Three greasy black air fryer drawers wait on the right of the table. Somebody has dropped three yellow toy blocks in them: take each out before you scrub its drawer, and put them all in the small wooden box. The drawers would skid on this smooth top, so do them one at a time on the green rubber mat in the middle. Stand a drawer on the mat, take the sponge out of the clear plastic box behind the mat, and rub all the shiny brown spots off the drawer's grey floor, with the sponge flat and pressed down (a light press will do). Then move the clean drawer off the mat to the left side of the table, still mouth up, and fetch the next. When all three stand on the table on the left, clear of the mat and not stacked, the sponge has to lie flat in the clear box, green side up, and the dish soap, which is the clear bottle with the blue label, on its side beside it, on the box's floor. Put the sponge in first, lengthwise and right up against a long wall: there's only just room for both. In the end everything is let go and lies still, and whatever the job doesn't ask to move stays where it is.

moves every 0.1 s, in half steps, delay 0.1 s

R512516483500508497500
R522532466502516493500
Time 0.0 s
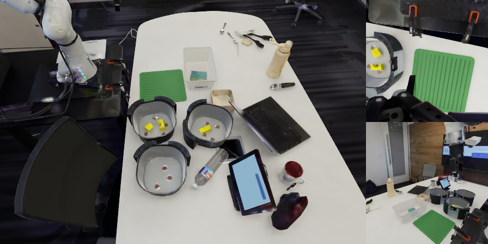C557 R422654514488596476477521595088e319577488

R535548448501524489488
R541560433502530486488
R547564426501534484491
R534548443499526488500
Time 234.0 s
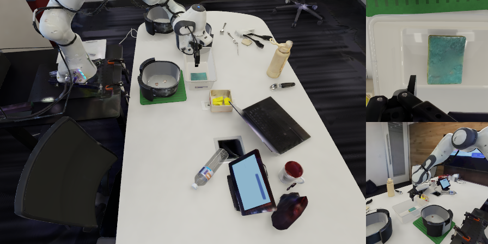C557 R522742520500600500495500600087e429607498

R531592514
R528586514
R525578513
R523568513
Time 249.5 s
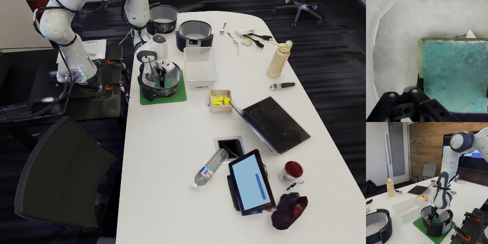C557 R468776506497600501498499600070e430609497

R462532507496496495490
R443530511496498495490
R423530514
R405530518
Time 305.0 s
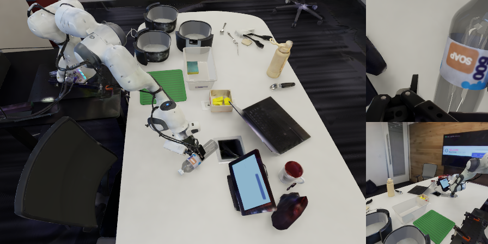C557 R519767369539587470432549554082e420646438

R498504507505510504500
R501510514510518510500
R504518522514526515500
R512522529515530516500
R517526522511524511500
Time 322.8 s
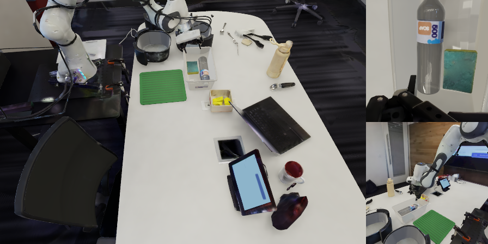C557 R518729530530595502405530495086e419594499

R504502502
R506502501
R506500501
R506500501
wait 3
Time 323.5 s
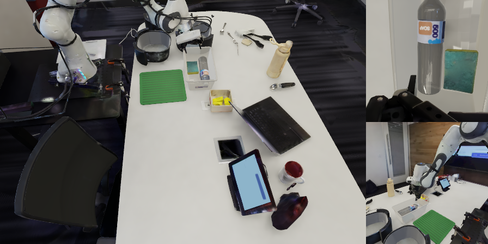C557 R519729530530595502405530495086e419594499

hold
hold
hold
hold
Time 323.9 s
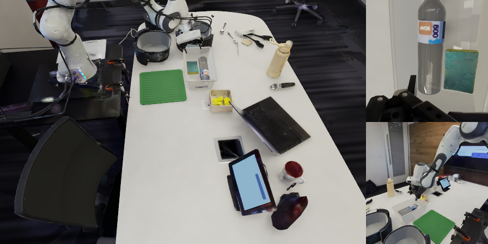C557 R519730530530595502405530495086e419594499

done
